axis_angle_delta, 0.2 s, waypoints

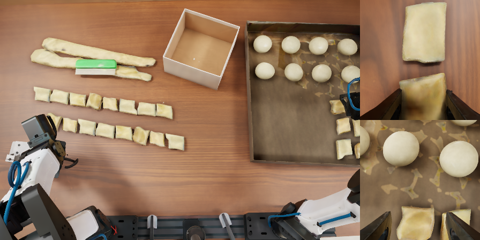R 353 -478 86, 63 8 -77, 13 -99 0, 52. L 193 420 25, 6 46 -89, 99 -13 0, 37. Camera 38 27 919, 29 0 -96, -2 -100 -1

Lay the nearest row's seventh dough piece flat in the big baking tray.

right position: 0.0 0.0 0.0; gripper: 5.3
left position: 0.6 0.4 2.7; rotation: 0.61 -0.79 0.00 4.9; gripper: 3.6
